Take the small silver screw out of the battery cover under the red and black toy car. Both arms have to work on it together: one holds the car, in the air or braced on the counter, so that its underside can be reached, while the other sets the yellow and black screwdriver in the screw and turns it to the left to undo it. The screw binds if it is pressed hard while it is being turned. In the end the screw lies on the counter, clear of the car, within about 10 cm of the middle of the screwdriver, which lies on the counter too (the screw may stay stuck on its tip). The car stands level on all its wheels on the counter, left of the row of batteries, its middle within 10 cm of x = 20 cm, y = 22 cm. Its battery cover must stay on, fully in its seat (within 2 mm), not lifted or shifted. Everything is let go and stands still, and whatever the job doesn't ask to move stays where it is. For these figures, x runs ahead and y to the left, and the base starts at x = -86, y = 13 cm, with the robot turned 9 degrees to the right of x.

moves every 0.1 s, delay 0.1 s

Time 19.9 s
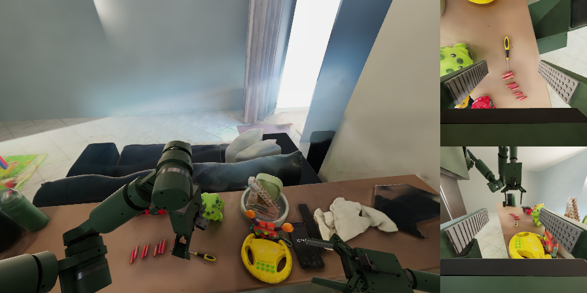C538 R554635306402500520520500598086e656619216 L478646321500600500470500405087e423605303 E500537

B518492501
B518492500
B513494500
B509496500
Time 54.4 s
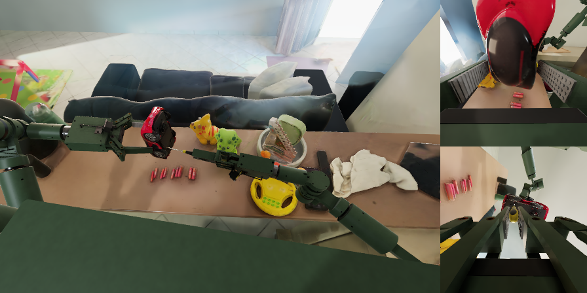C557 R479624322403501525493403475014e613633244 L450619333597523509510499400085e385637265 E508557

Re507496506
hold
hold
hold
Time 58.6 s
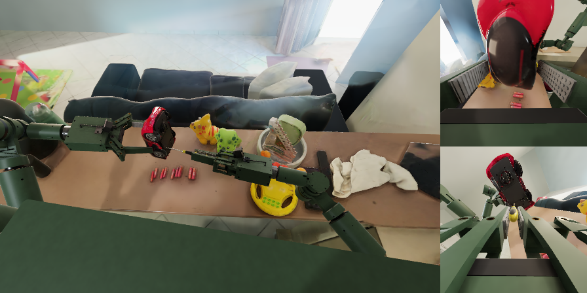C557 R478624321403500525522550584014e599638235 L450619334597523509510499400085e385637265 E508557

R500500500541500490490
R500500500542500489490
R500501500542500489490
R500501501543500489490
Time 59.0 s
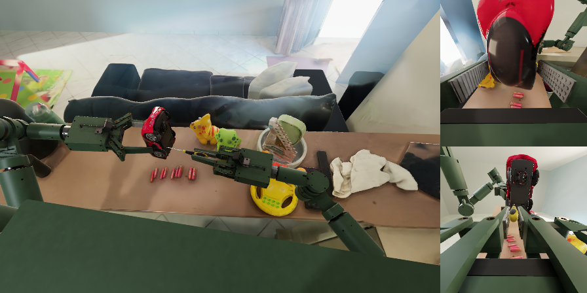C557 R479624321403500525525488596014e598638235 L450619334597523509510499400085e385637265 E508557

R500500501543500489490
R500500500543500489490
R500500500542500489490
R500500501542500488490
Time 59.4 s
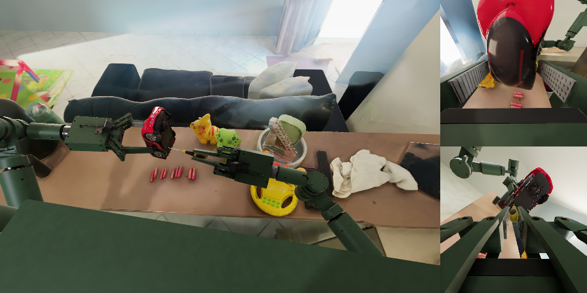C557 R479624322403500525517427566014e596638234 L450619334597523509510499400085e385637265 E508557

R500500501543500489490
R501499500523500494490
R502499499
R503500499e495501497
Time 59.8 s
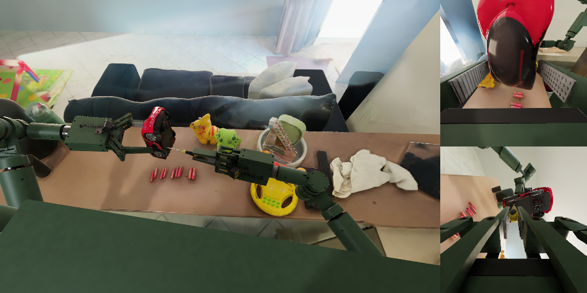C557 R479624322403500525506404526014e596638234 L450619334597523509510499400085e385637265 E508557

R503501500e494501497
R502499500
R502500499
R502500499
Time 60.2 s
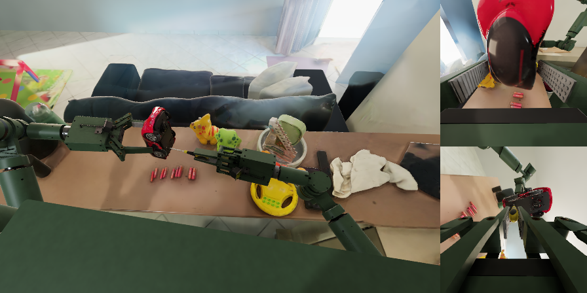C557 R480624322403501525506404526014e595638233 L450619334597523509510499400085e385637265 E508557

R502500500
R502500500
R502500499
R502500499482500505490
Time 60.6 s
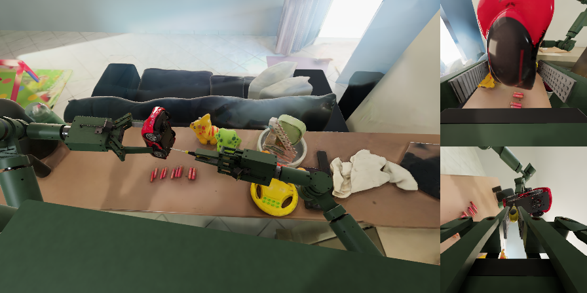C557 R481624322403501525506404526014e596638232 L450619334597523509510499400085e385637265 E508557

R501500500464500510490
R501500500461500510490
R501500500461500510490
R501500500461500510490e498500499
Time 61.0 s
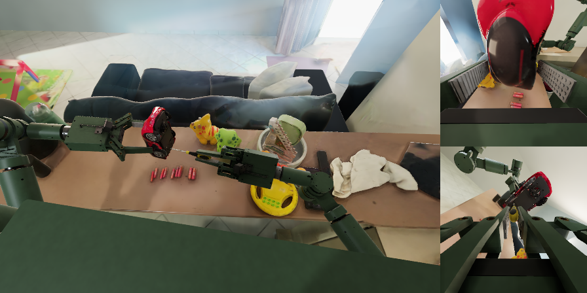C557 R481624321403500525518432571014e596638232 L450619334597523509510499400085e385637265 E508557

R501500499461500510490
R501499500461500510490
R501500500461500510490
R501500500479500506490
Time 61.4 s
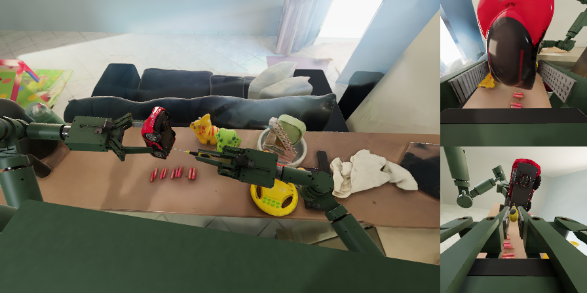C557 R482624321403500525524489596014e596638232 L450619334597523509510499400085e385637265 E508557

hold
hold
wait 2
L496506502e498500498
L482522506501499502490e492499496
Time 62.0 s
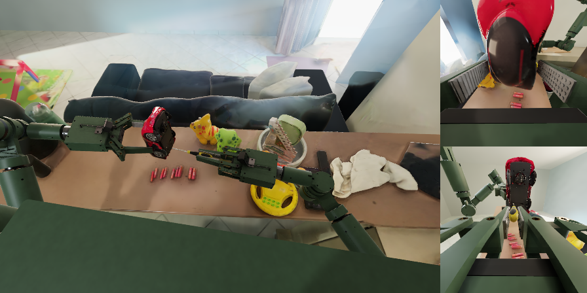C557 R482624321403500525525500597014e597638232 L450620334597523509510499400085e385637264 E508557

L464540510501497505490e484498492
L450552509501496507490e478497490
L441556505502497508490e475495489
L440553500502497508490e475494490
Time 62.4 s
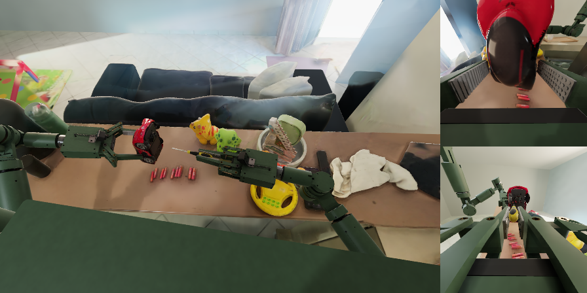C557 R482624321403500525525500597014e597638232 L433638337594530514513503401085e378636261 E508557

L444545496502497507490e478494490
L454534493502498505490e482494493
L473519495501499503490e489496496
L489507498e495498499
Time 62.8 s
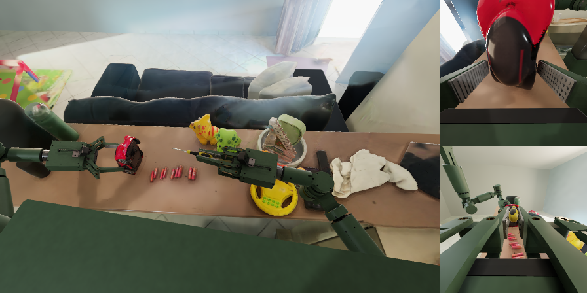C557 R482624321403500525525500597014e597638232 L412655336591538518516508402085e370634257 E508557

hold
hold
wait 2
L503501500502504507490
L505502500504509514490
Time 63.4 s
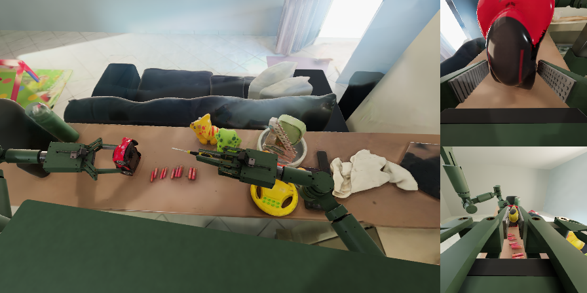C557 R482624321403500525525500597014e597638232 L410656335590540517515509402085e369633258 E508557

L506502500504509515490
L506502501504509515490
L506502500505510514490
L506501500506510515490
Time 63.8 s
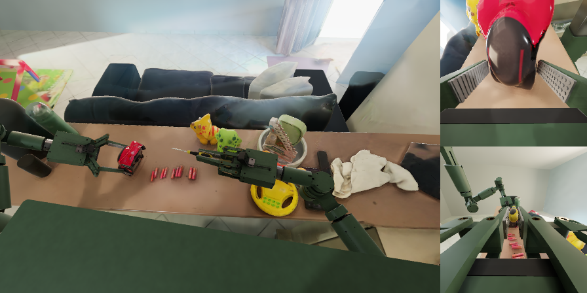C557 R482624321403500525525500597014e597638232 L413657335580559508498516401085e365631262 E508557

L506502499506509515490
L505502499506509514490
L503501499503506507490
L503501499504505506490
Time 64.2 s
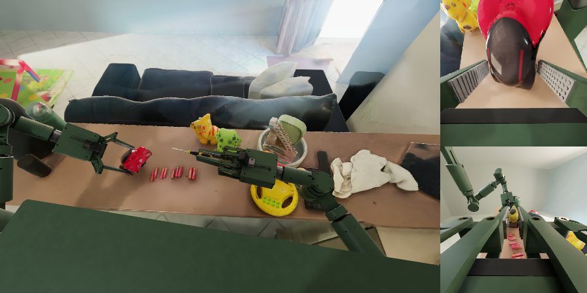C557 R482624321403500525525500597014e597638232 L415658335568574504481522404085e363629267 E508557

L504502498506507510490
L504502498504506508490
L503501499504505507490
L503501499505505507490
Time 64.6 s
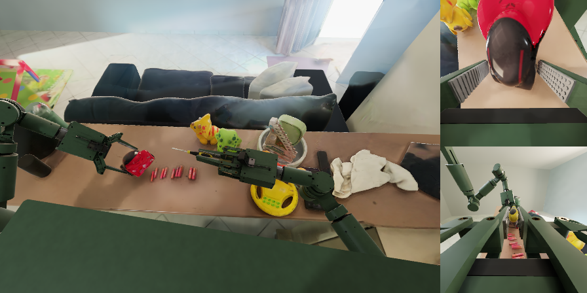C557 R482624321403500525525500597014e597638232 L417659334559581503470526408085e362628269 E508557

L503502499505505507490
L503502498504504506490
L503501498504503505490
L502501499503503504490
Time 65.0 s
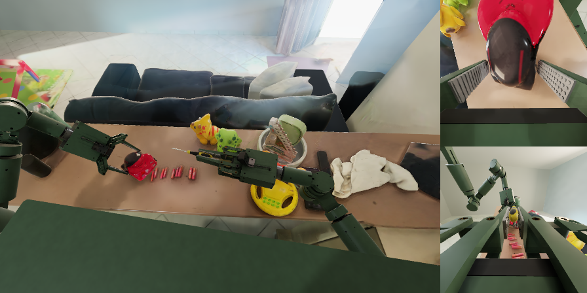C557 R482624321403500525525500597014e597638232 L418660333550586505461528413084e362628270 E508557

L502501499503503504490
L501501499503503504490
L501501498503503504490
L502501499503502504490
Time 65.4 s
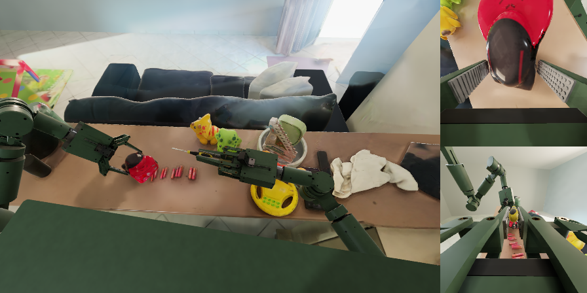C557 R482624321403500525525500597014e597638232 L419660333545589507455530416084e361628270 E508557

L501501499502501502490
L501501499502502502490
L501501499502503503490
L501501499502502503490
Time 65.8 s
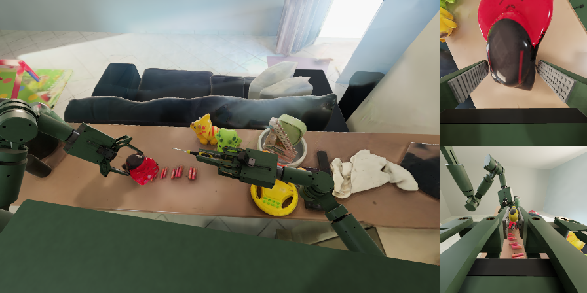C557 R482624321403500525525500597014e597638232 L419661332542590509451531418084e361628270 E508557

L502501499503502504490
L502501499503503504490
L501501499503503503490
L501501499503502503490e505503500
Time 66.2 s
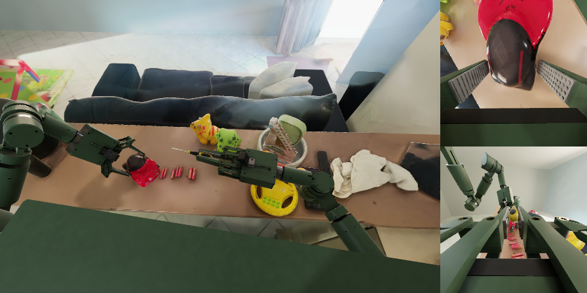C557 R482624321403500525525500597014e597638232 L420661332537592512446531422084e361628271 E508557

L501500499502501502490e506503501
hold
hold
hold
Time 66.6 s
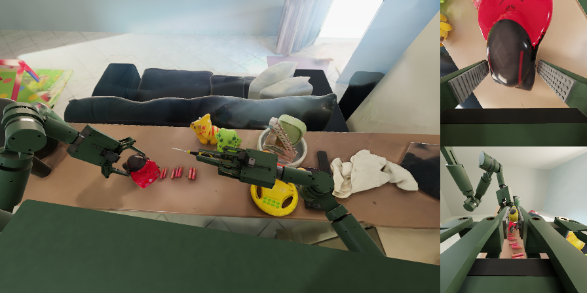C557 R482624321403500525525500597014e597638232 L420662332535593513444532423084e361628270 E508557

hold
L481502513504500504490e492497497
L437503542515499513490e476489488
L403497558522499521490e465483480
L418492542516500520490e473485485
L465495514506500509490e489493495
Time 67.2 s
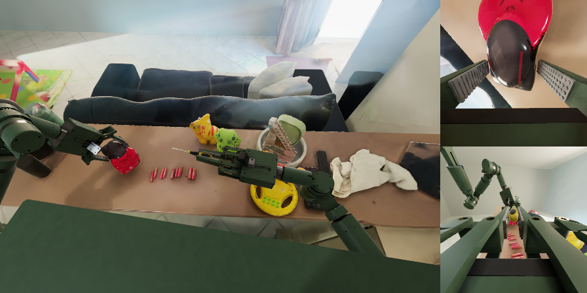C557 R482624321403500525525500597014e597638232 L392661349515593535437536431084e353624265 E508557

L494499502
hold
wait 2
L503495499499500498490
L506490498498499496490
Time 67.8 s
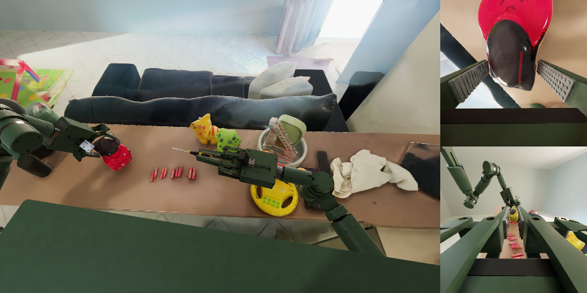C557 R482624321403500525525500597014e597638232 L387660351511592537436535432084e350622265 E508557

L507487499498498496490
L507487499498498496490
L507487500498499495490
L507488499498499495490
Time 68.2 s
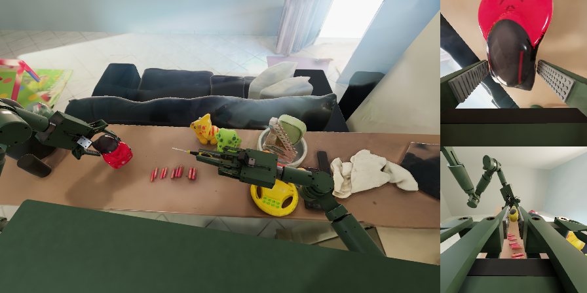C557 R482624321403500525525500597014e597638232 L390655350516593534439537430084e351621269 E508557

L506489499498498496490
L507490499497498495490
L509490498497498494490
L510490498497498494490e510502511
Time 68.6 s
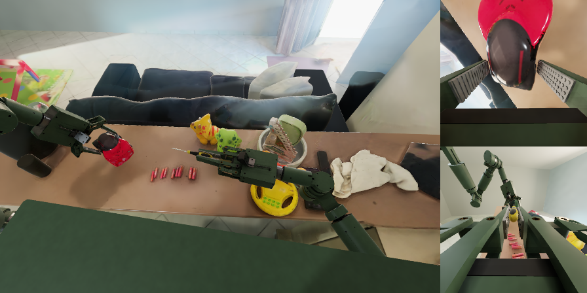C557 R482624321403500525525500597014e597638232 L393650349523592531444538427084e352621273 E508557

L510490498496498493490e510502512
L509492499497498494490
L509493499497498494490
L511493497496498493490
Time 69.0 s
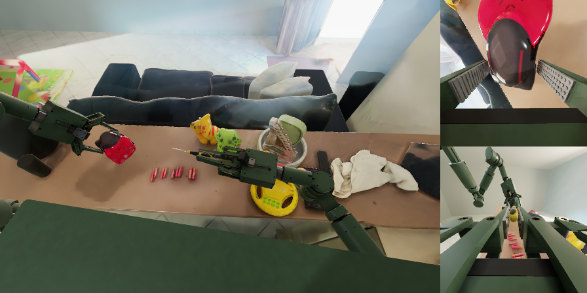C557 R482624321403500525525500597014e597638232 L397647348531591526450539423084e355621277 E508557

L511493497496498492490
L510493498496498493490
L510493498496498493490
L512493498496497492490
